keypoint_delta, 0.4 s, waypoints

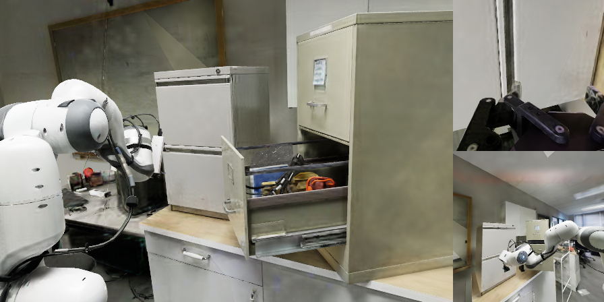R -270 327 1221, 44 42 79, -20 91 -37, 88. Camera 634, -1 23 97, 100 6 0

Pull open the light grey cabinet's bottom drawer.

R548512554499498504496506500
